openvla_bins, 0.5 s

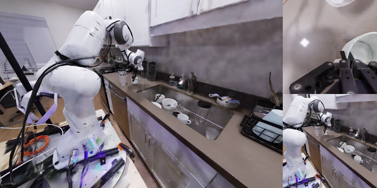R -95 -166 1073, -28 77 58, 23 -53 82, 6. Camera 412, -1 -89 -45

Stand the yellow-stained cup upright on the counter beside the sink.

119 136 146 127 132 129 0
